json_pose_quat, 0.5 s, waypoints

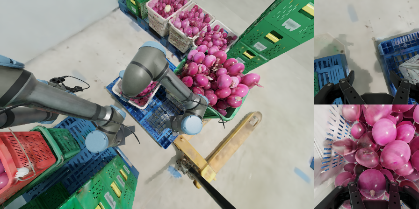R 471 142 396, 1 0 -100, -42 -91 0, 60. L 417 587 580, 24 9 -97, 35 -94 0, 88. Camera 56 -33 1381, 19 -9 -98, -15 -99 7
{"right": {"position": [0.471, 0.142, 0.396], "rotation": [0.002, -0.976, 0.216, -0.002], "gripper": 0.060}, "left": {"position": [0.417, 0.587, 0.580], "rotation": [0.023, -0.976, -0.176, -0.128], "gripper": 0.088}}

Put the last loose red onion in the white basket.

{"right": {"position": [0.471, 0.142, 0.392], "rotation": [0.002, -0.976, 0.216, -0.003], "gripper": 0.020}}
